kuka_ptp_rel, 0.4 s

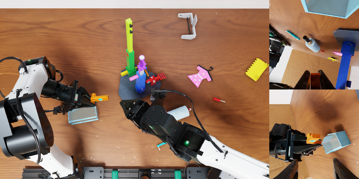R joints 59 70 39 1 5 90, 220 64 203, 54 69 -49, -27 -41 -87, 39. L joints 14 106 67 -81 46 -73, 254 192 124, -15 -78 -61, 96 4 -28, 10. Camera 29 36 909, 33 0 -94, 0 -100 0

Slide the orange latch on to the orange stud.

R: GRIP(39.4)
L: PTP_REL {A1 -2.98, A2 -2.42, A3 -6.92, A4 3.64, A5 7.74, A6 -2.25}
L: GRIP(0.0)
